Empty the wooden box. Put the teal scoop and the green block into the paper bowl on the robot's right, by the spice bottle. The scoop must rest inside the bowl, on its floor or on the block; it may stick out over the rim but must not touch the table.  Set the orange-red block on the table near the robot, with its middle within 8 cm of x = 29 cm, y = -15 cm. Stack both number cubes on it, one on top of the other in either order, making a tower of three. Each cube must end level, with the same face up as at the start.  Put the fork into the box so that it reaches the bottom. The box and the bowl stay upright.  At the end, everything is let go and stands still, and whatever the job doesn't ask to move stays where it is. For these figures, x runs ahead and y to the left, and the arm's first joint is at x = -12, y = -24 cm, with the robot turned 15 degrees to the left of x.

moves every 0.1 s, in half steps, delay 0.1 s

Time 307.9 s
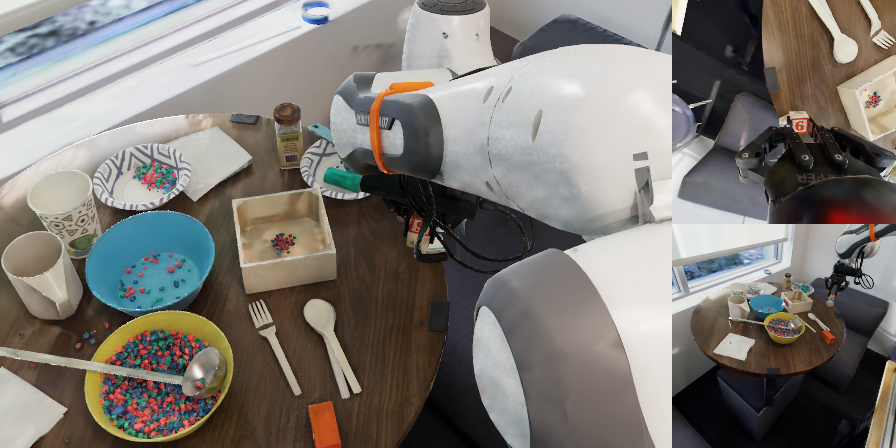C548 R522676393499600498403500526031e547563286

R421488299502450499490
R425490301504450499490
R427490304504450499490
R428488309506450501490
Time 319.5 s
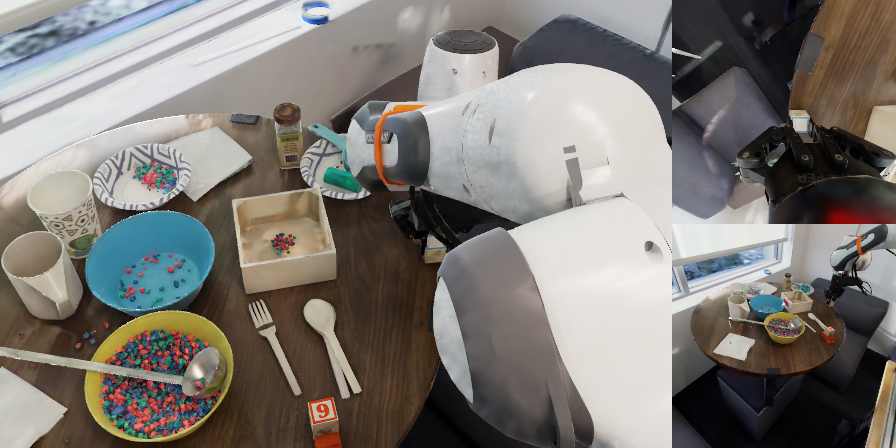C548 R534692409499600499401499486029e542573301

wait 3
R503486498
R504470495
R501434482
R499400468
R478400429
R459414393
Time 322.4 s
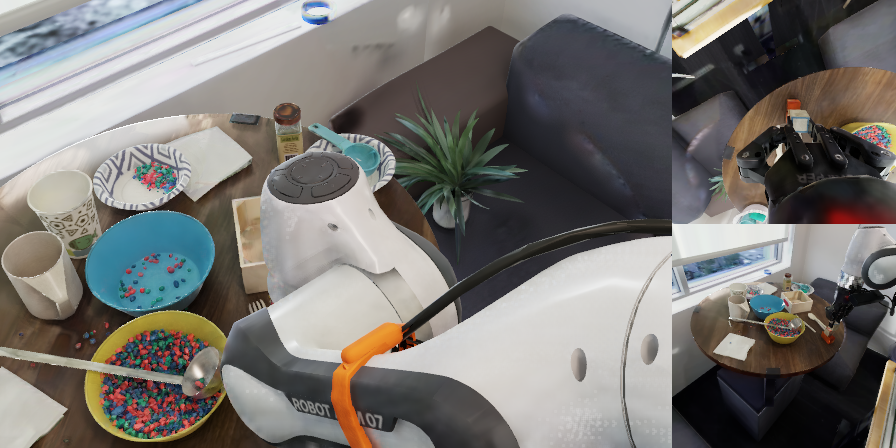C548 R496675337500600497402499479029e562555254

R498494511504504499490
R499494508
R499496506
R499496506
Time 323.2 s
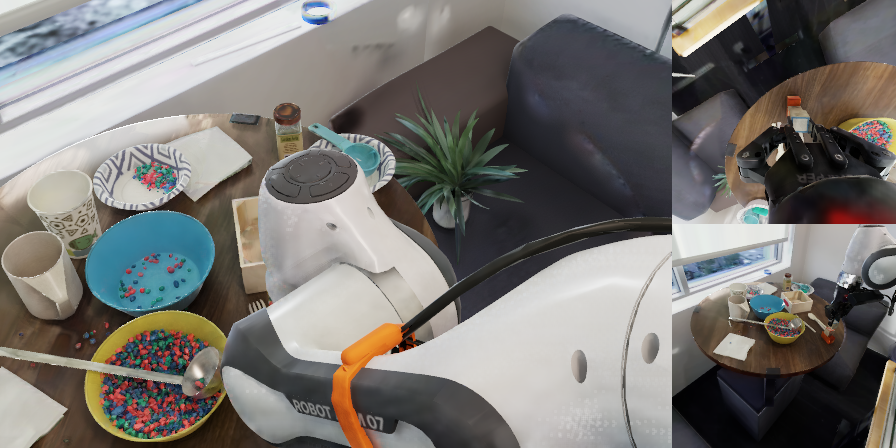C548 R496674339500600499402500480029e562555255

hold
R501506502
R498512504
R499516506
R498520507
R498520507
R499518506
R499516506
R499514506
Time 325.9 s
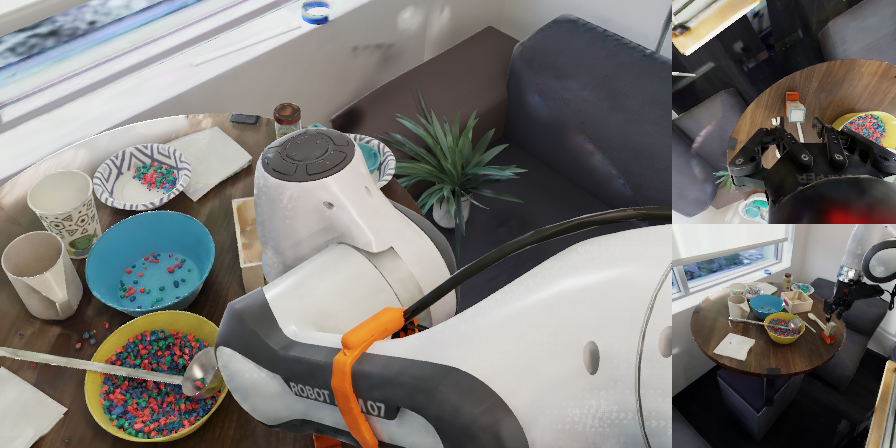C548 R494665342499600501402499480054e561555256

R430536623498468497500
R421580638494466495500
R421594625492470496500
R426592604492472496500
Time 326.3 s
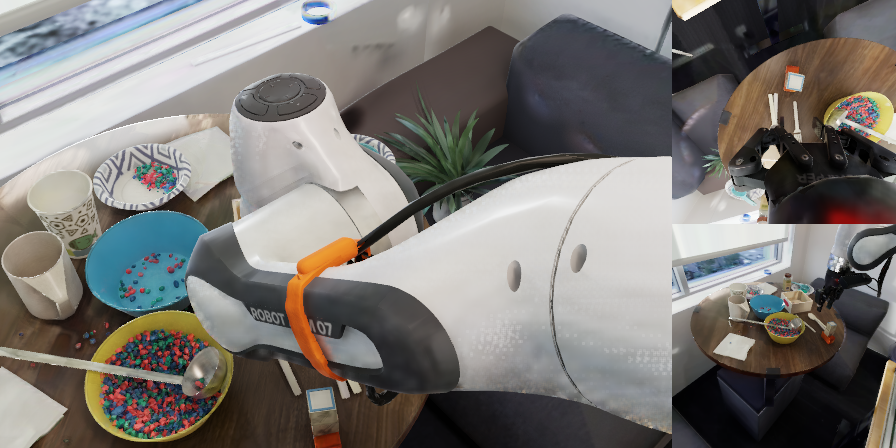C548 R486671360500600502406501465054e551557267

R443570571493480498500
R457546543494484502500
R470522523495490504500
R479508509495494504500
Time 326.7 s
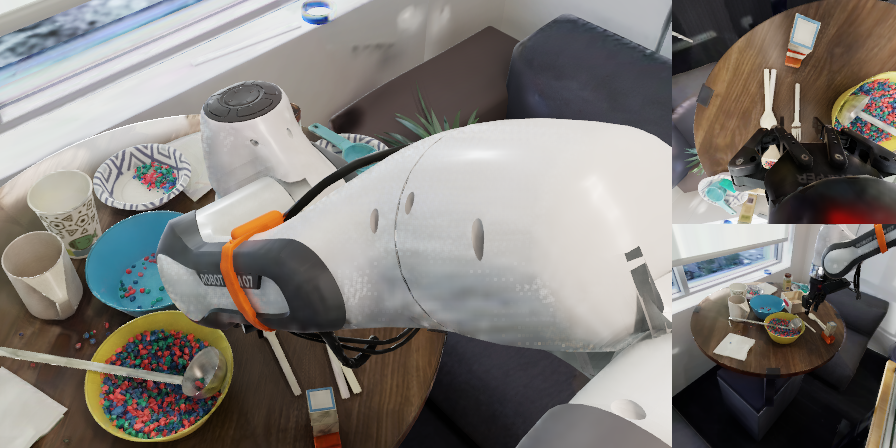C548 R482679368502600501409502459054e542560277

R484500502496496505500
R488502497495496504500
R489504496495496504500
R488504494495496504500
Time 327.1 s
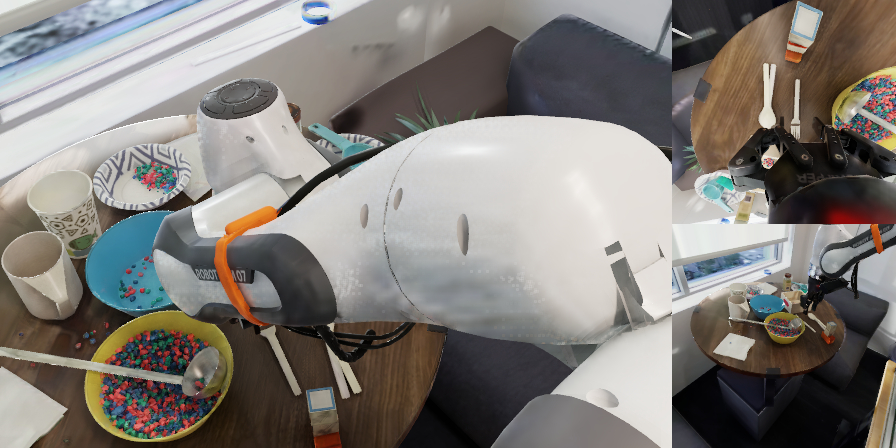C548 R481678368501600501409502458054e541561278

R491504494
R493504498
R496502498
hold
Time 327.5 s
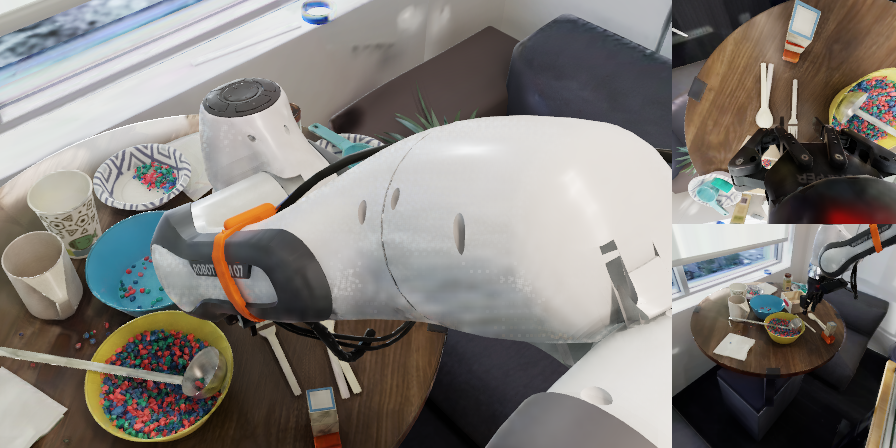C548 R480679368500600500410500457054e540561278

hold
hold
hold
hold
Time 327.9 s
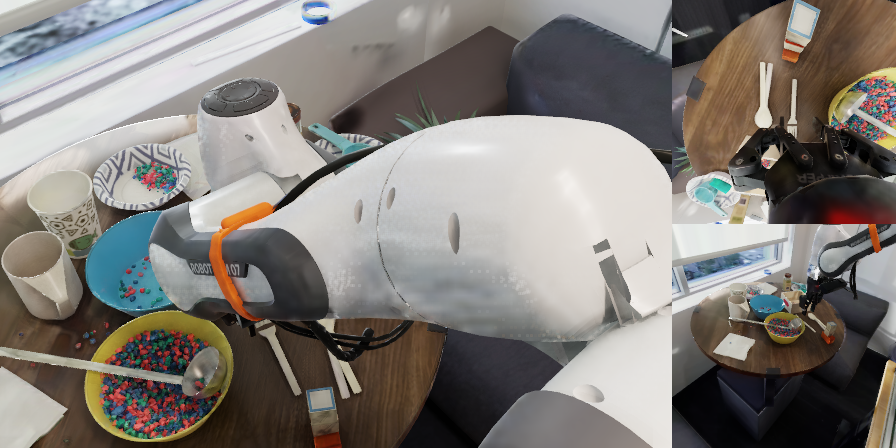C548 R480679368500600499410500457054e540561278

hold
hold
R500514500500502503476
R500526500496502505476
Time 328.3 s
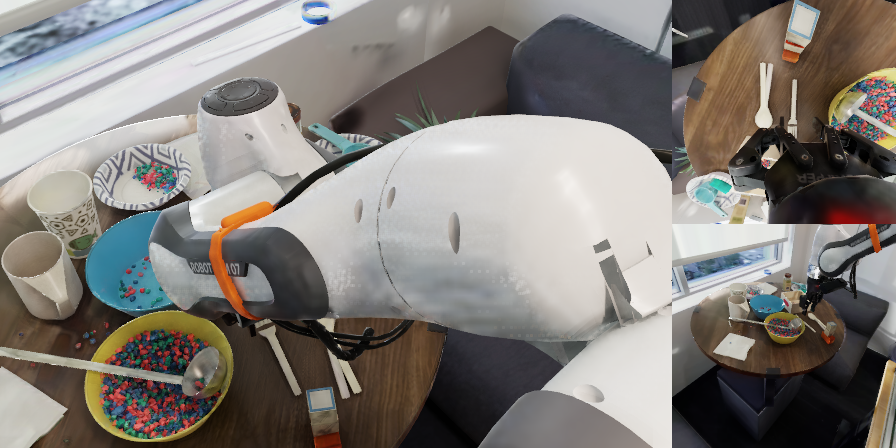C548 R480679368500600499410500457051e540561279

R500552500496500511480
R502574503495500514490
R504582505498500511500
R508582504
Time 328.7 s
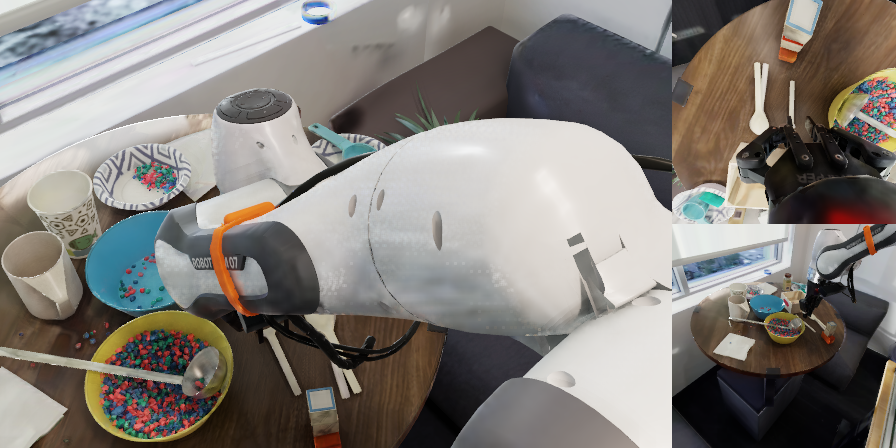C548 R479688367495600495410493457030e537563281

R507564502
R504546502
R503524500
R503510500
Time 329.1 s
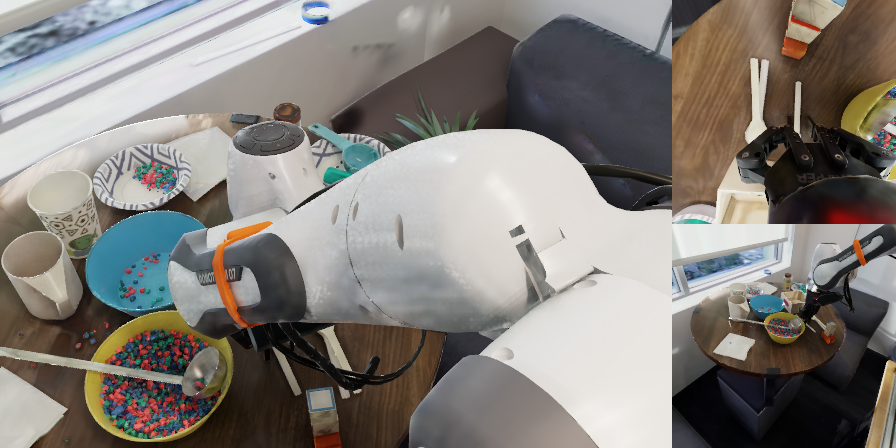C548 R480694367495600494410493457030e535565284

R502504499
hold
R503502498
R505502496
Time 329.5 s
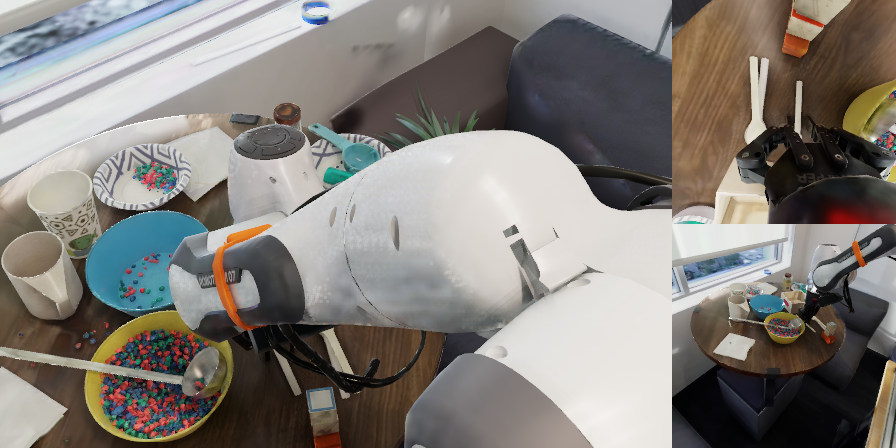C548 R480695368494600496410493457030e535565284

R504500495501500502470
R504498495501500502470
R504498495500500500473
R502498496500500500484
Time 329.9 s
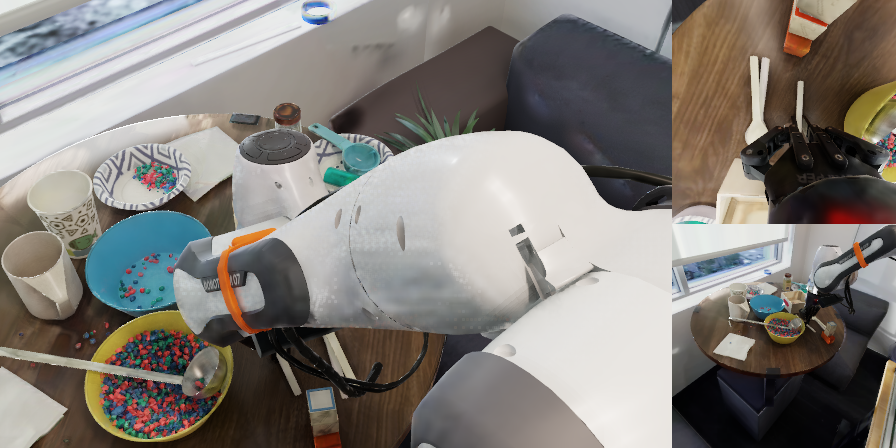C548 R480695367494600496410493457009e536565284

R500498497500500500491
R499498498500500500491
R500498500500500500491
hold
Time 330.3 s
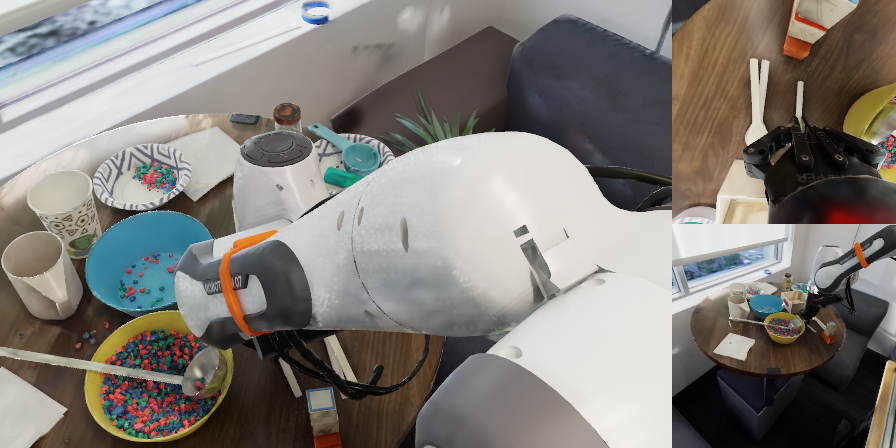C548 R480695367494600496410493457009e536564283

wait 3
R502484499
R503470498
R507440492
R512416486
R513388488
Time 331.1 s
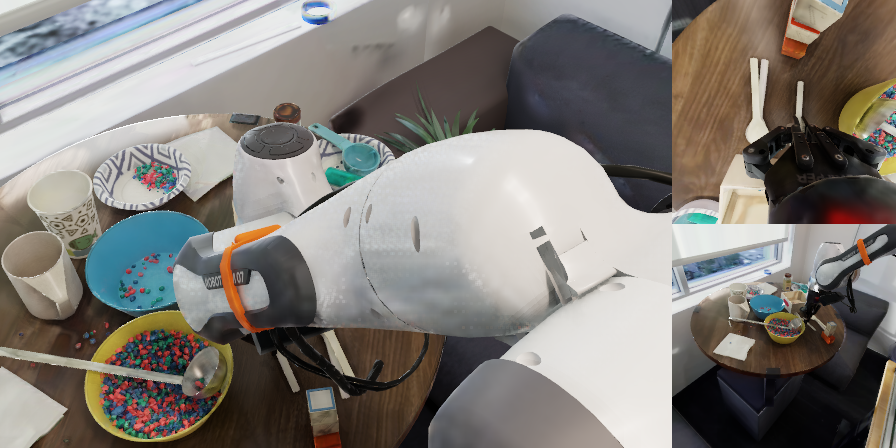C548 R479687366492600497410491457009e539562280

R516368491
R520384543495488486491
R522410591491476479491
R523456643485458471491
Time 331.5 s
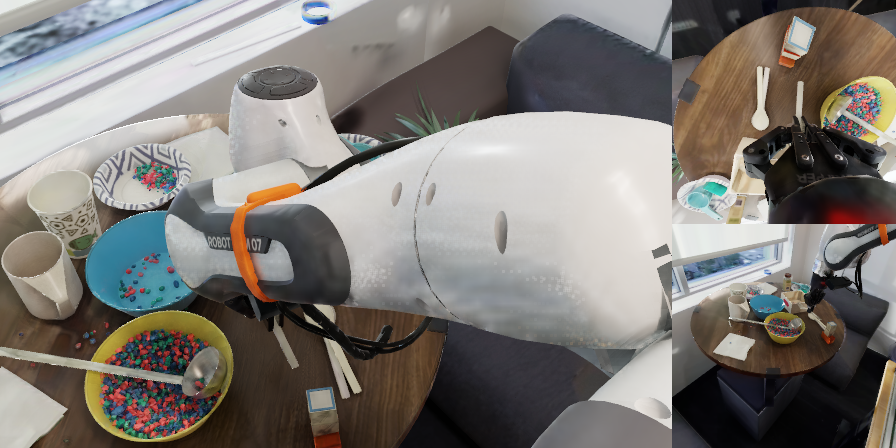C548 R481669369494600494414492450009e541562280

R520498678481444464491
R514528688479440463491
R507544685479442463491
R502546662482450466491
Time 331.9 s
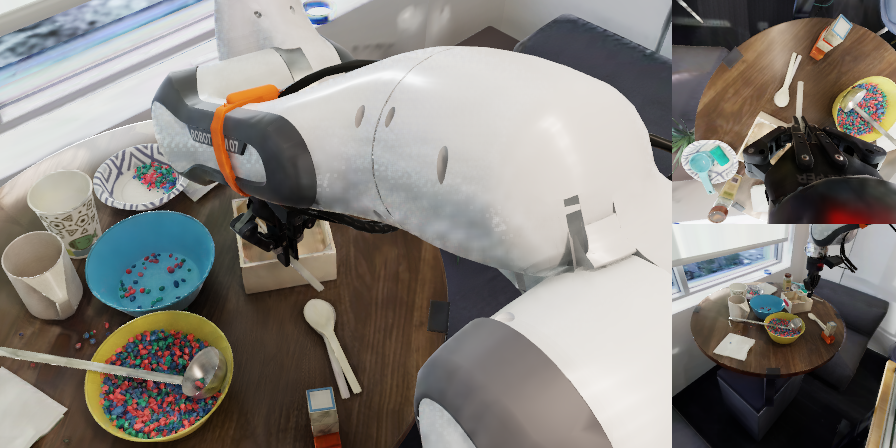C548 R485667391509598485430496429009e533573295

R498536640487456470491
R495526606491468474491
R495518579494478479491
R497512552496486485491
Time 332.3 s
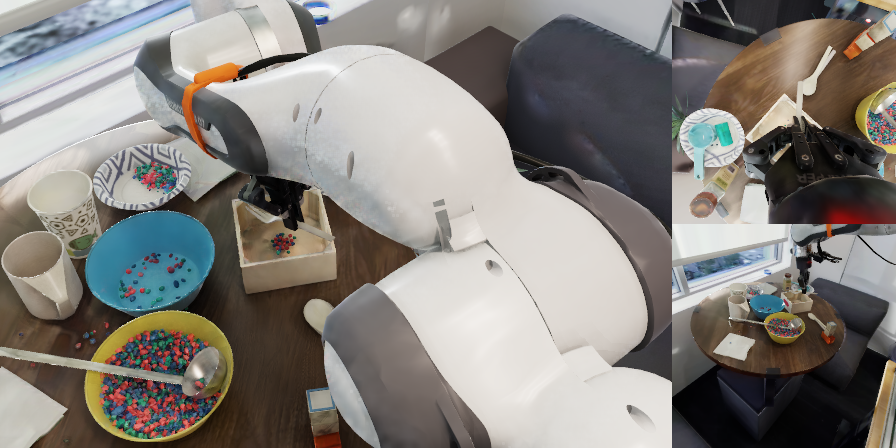C548 R485670403519597483441497419009e525587308

R499510536499492488491
R503508523500496490491
R504508515500498490491
R504508509500498490491
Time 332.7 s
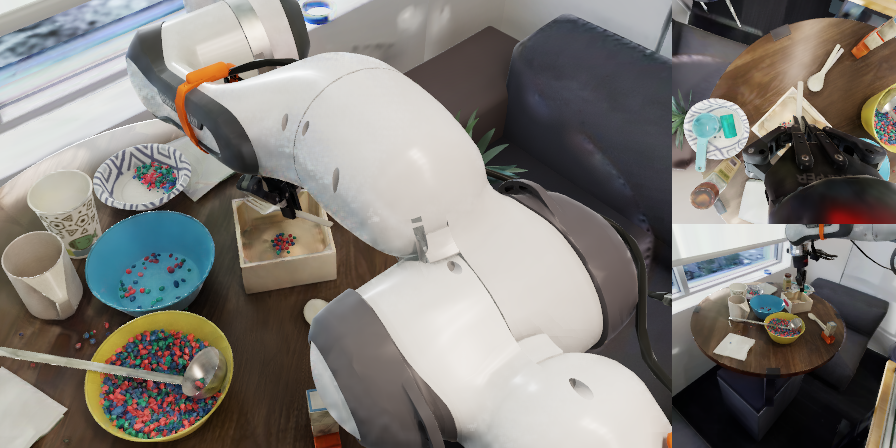C548 R485670407521596482444497417009e523594312

R505510506500498490491
R502512506501498492491
R499508506
R500504503
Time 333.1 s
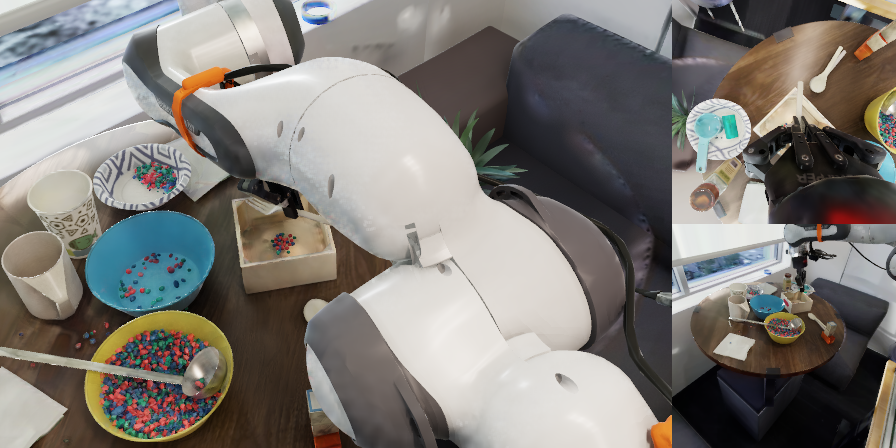C548 R485672408525595483445499417009e522596313

hold
R499494498
R499494496
R499496496
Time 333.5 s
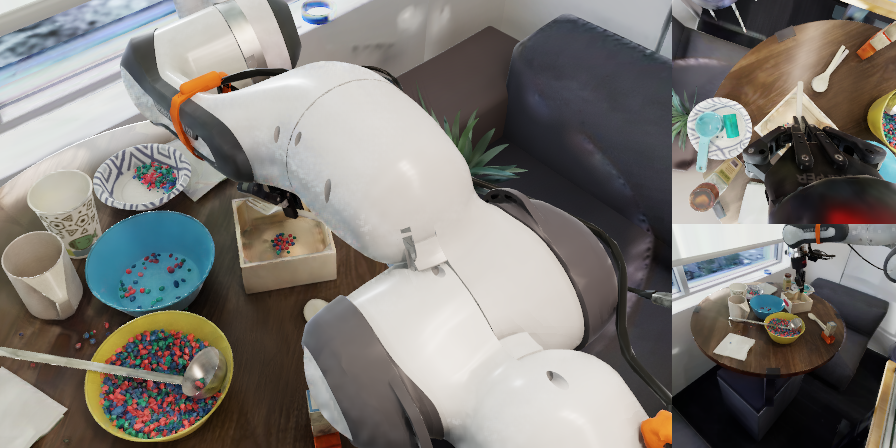C548 R485672408525595483445500417009e522597314

R499498496
R501500494
R502500496
R502500496
R502500496
R502500496
R503500498
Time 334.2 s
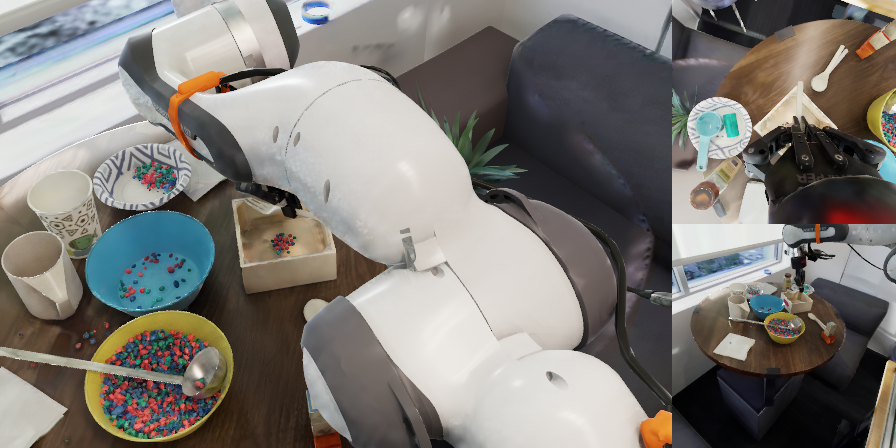C548 R485672408525595483445500417009e522597314

R503498498
R503498498
R502498499
hold
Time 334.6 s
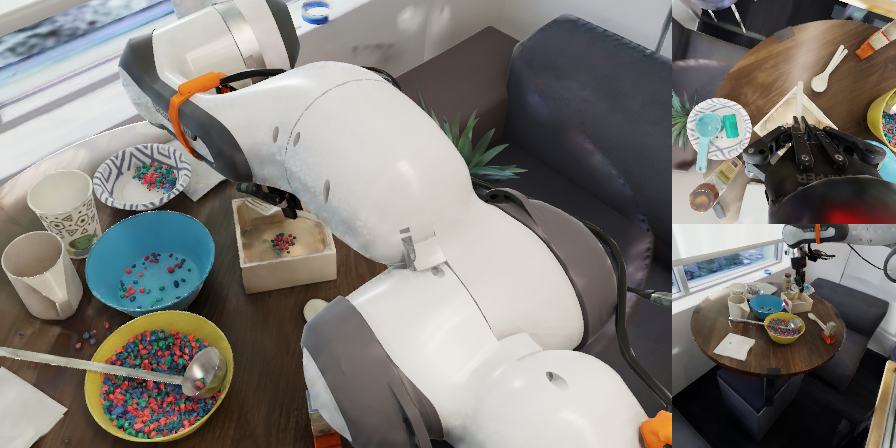C548 R485672408525595483444500417009e522597314

hold
hold
hold
hold
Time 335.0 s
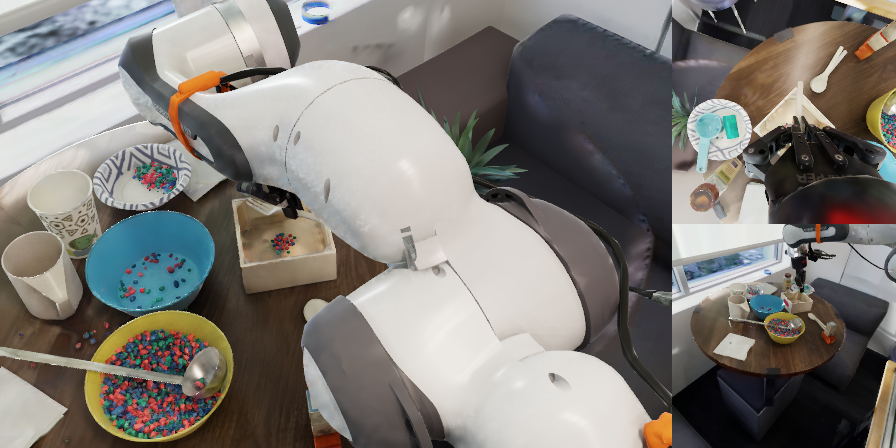C548 R485672407526595483444500417009e522597313

hold
R496514505
R493528508
R487550512
R482568519
R477580520
R477582520
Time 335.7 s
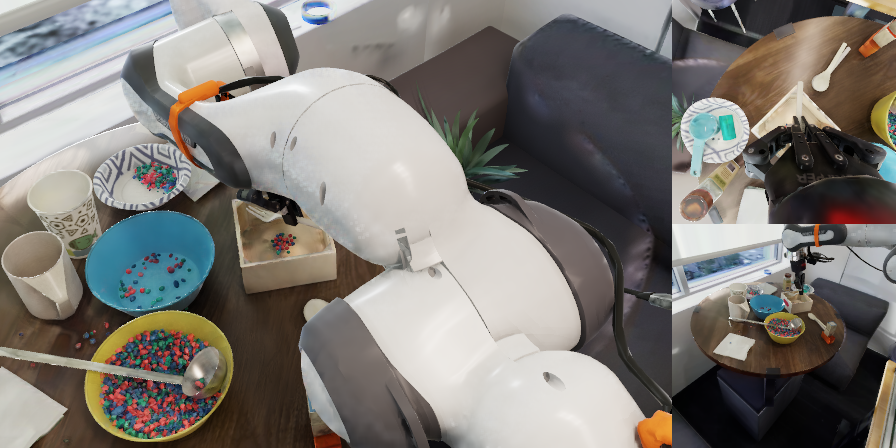C548 R485679408526595483445500417009e521599314

R480574517
R482562516
R485548514
R487538510
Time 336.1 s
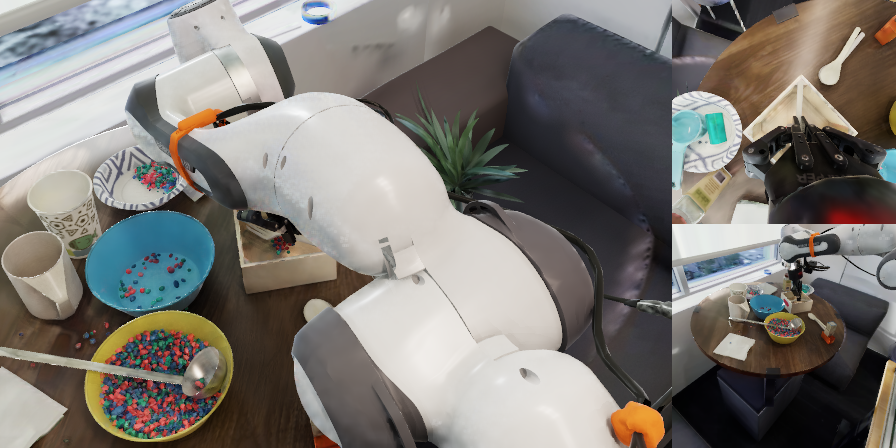C548 R484687409527595483445501417009e520602315

R488526507
R489518506
R489514506
R489512506
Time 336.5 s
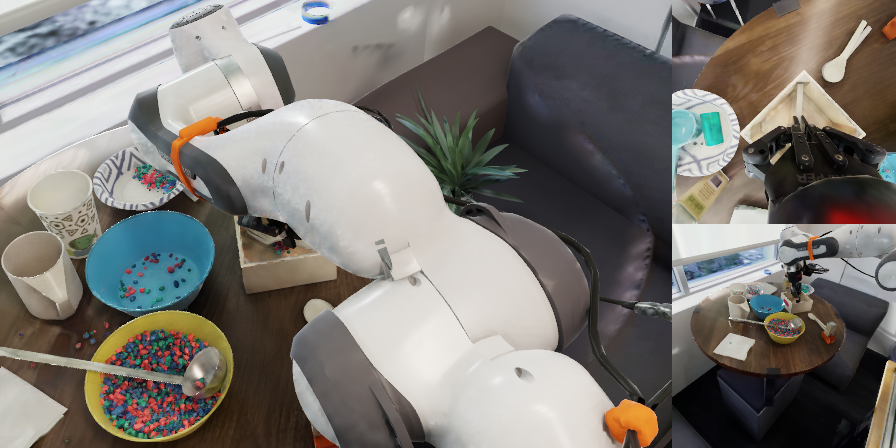C548 R484689409527595483445501417009e520603316

R489512506501502504519
R491512504501502504519
R490512503499502506518
R491510502498502504509
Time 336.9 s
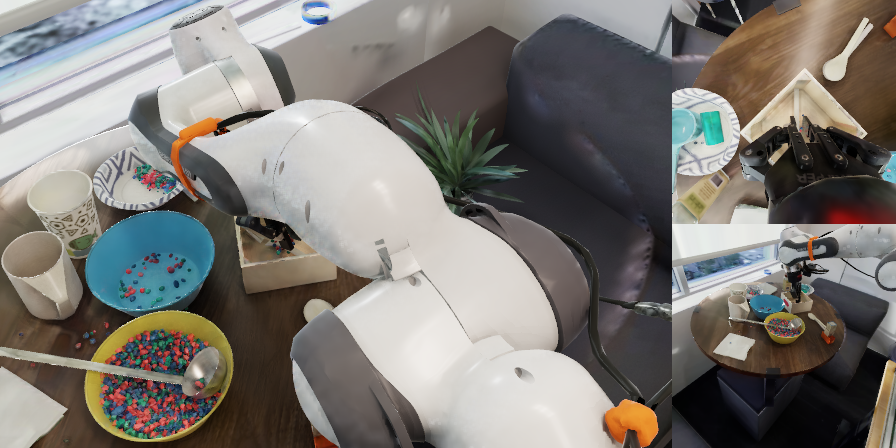C548 R483689409527595484445501417028e520603316

R493506500
R495502504
R498500504
R499498506
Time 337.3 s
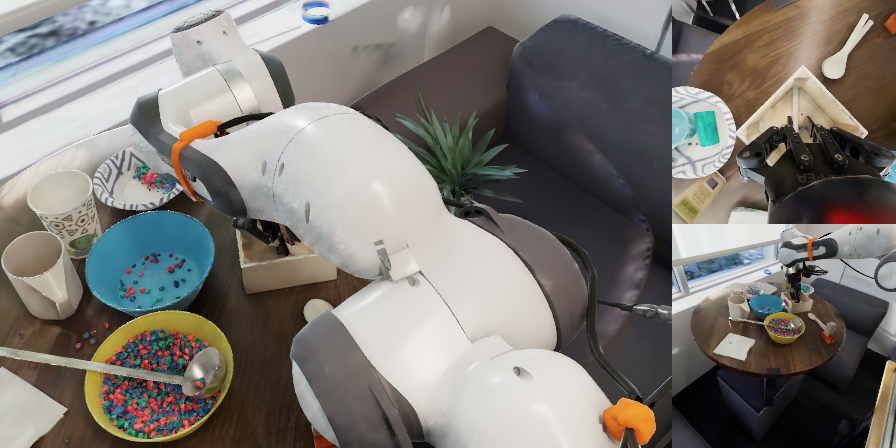C548 R483690409525595483444500417028e520604316

R498498504
hold
hold
R501484494
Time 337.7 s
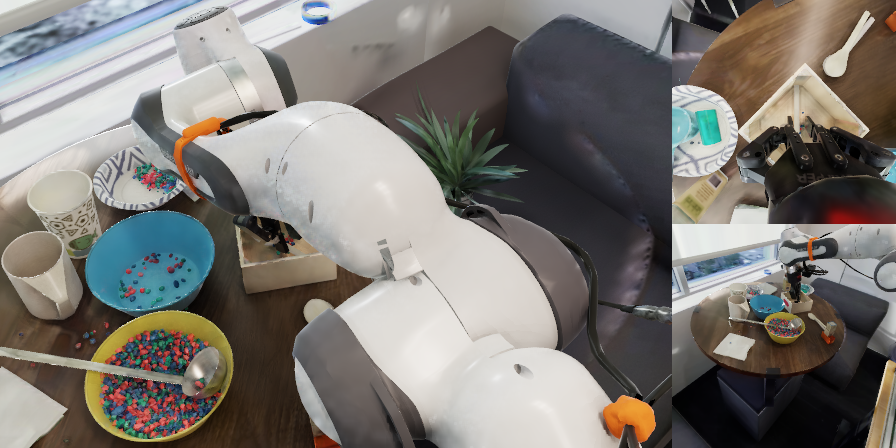C548 R482690410524596483444500417028e520604316

R506468491
R508438487507500510500
R511412482513500520500
R511398479521500534500
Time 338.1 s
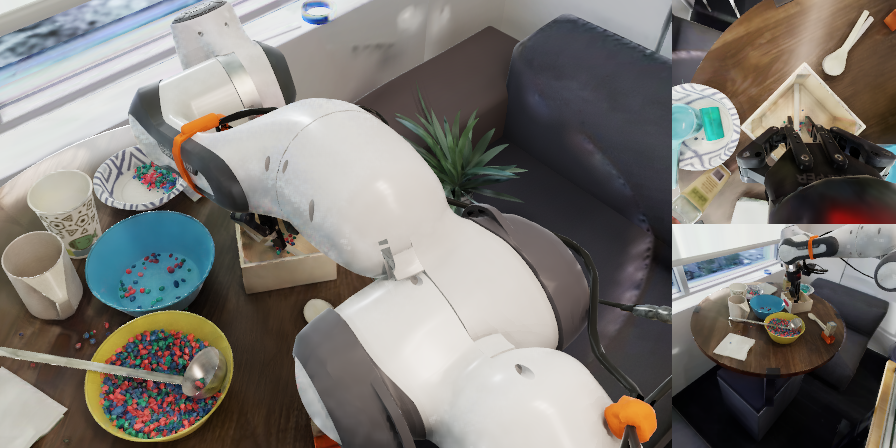C548 R480684412519597488443501418028e523598314

R515392471525498543500
R519402463519496536500
R522414456511494524500
R517438457504494512500
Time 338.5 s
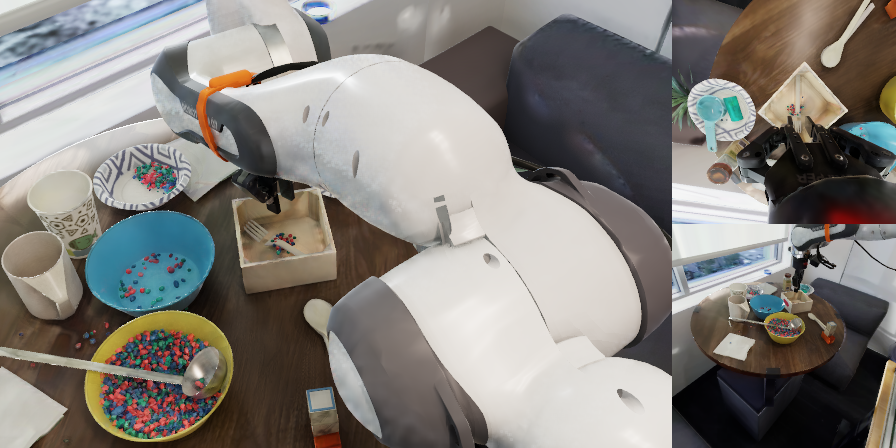C548 R481669413503600499442500419028e528585307

R509460468502494506500
R505482476501492504500
R507496482500494503500
R510502483498494501500
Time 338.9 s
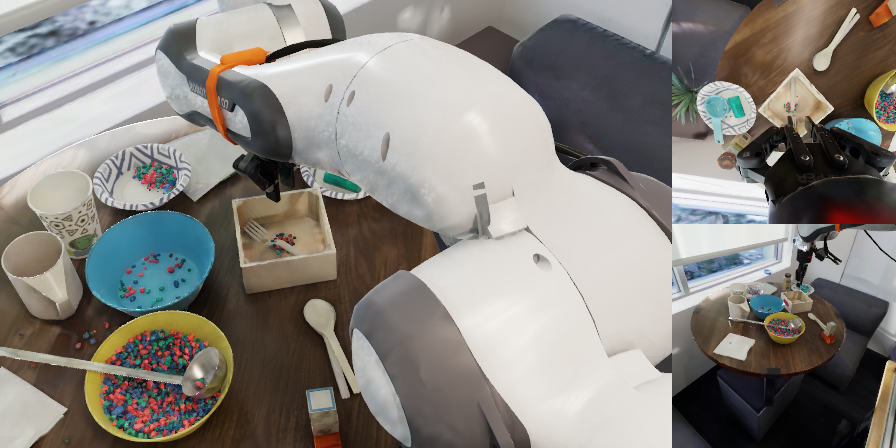C548 R480665412501600499442500419028e530580304

R511500484500494500500
R511500484501494502500
R509498486501494502500
R509498486501494502500
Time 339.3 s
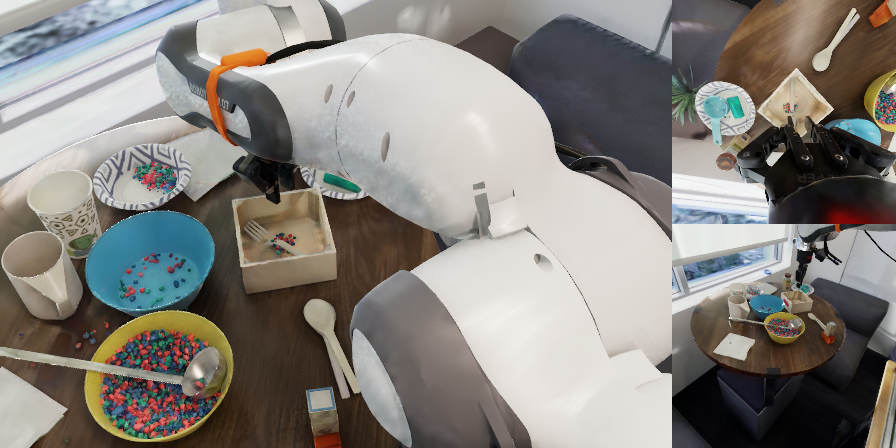C548 R481666411501600499442500418028e530580304

R508496487
R506498491
R504500495
hold
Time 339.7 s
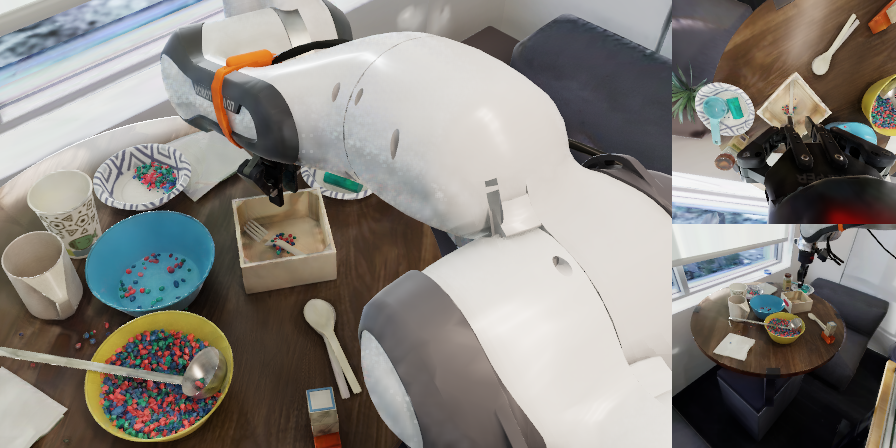C548 R482665410500600500444500417028e531578302

hold
R497502502
R495500504
R496500505
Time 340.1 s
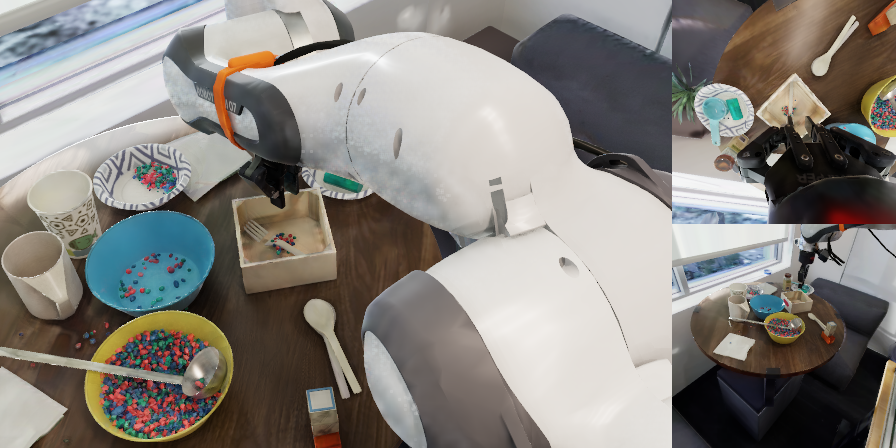C548 R482665409500600500444500417028e532577302

R498500504
R498500504
R498500504
R498500504
R498500504
R498500504
R498500504
R498500504
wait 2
R500504503
hold
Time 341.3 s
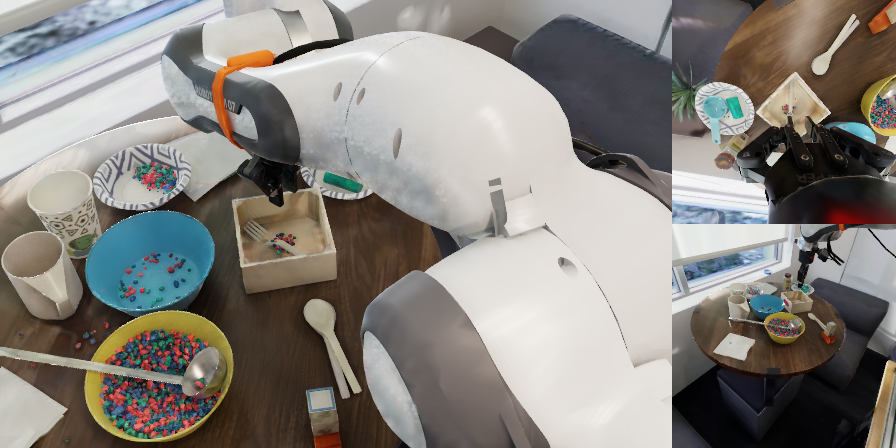C548 R482665410500600500444500417028e532578302

hold
hold
hold
hold
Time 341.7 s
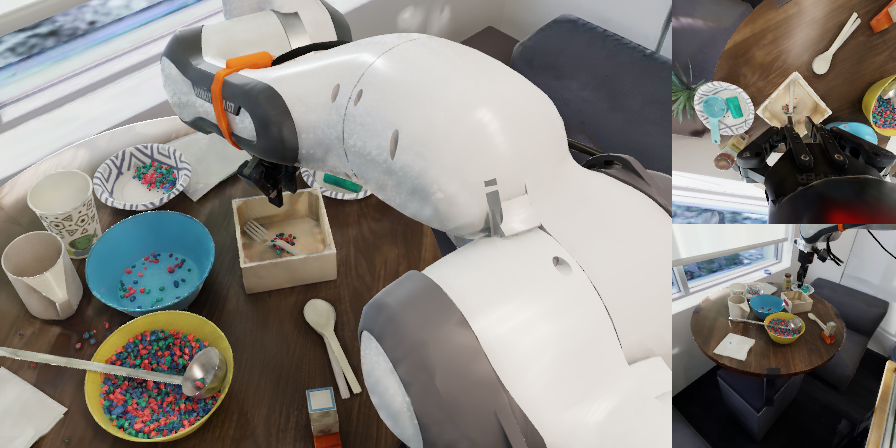C548 R482665410500600500444500417028e531578302

R503498498
R503498498
R503498498
R502498496
R502498496
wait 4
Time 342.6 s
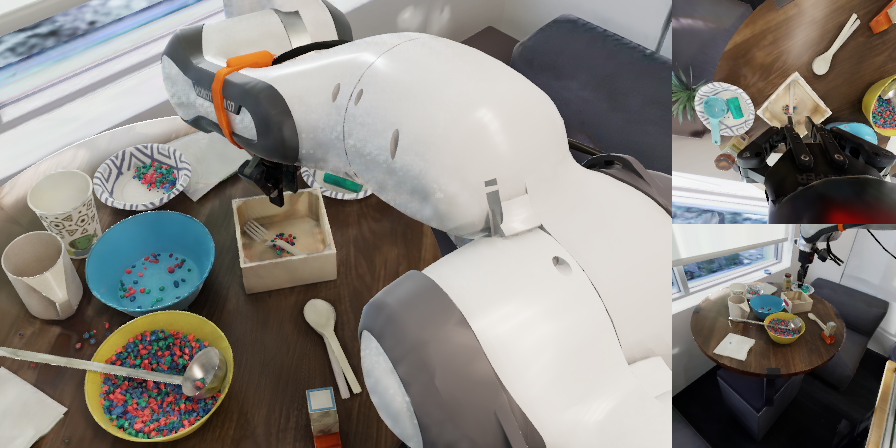C548 R482665410500600500444500417028e531578302

hold
hold
hold
hold
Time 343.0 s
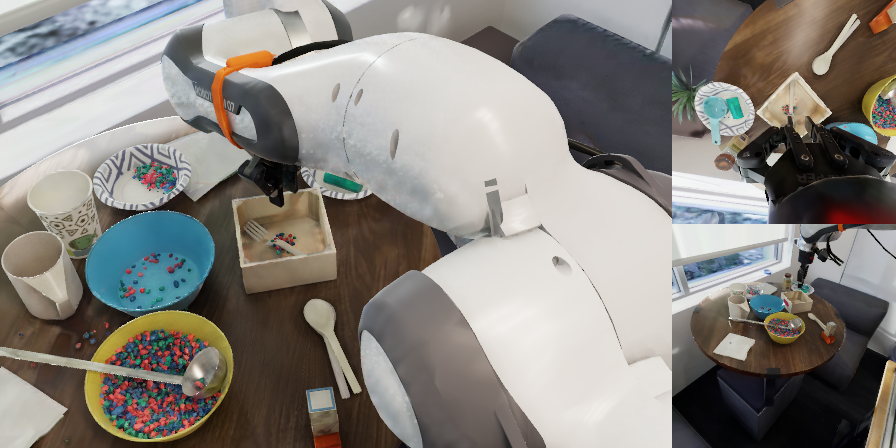C548 R482665410500600500444500417028e531578302

hold
hold
hold
hold
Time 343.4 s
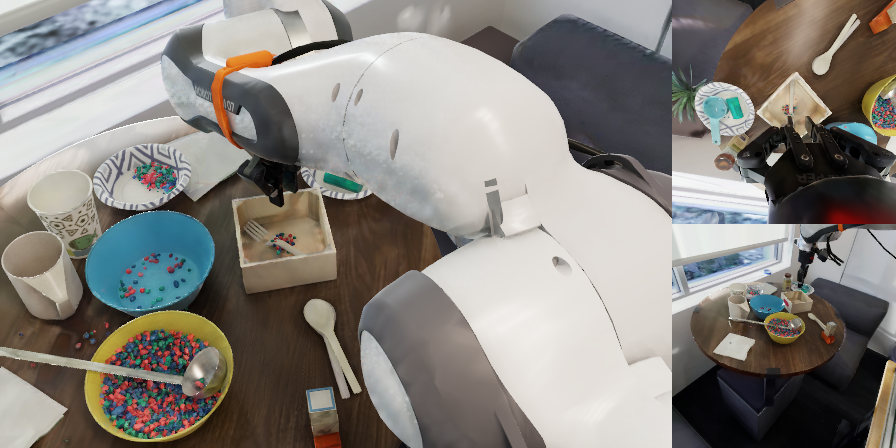C548 R482665410500600500444500417028e531578302

done
